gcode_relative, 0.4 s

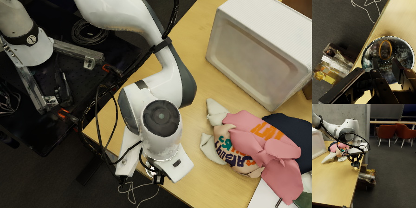R 702 -75 51, 1 -1 -100, -51 86 -1, 28. Camera 796 -225 751, -30 41 -86, 81 59 0

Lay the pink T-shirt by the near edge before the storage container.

G91 G1 X13.2 Y26.2 Z77.0 A0.2 B0.0 C0.0 S68.4
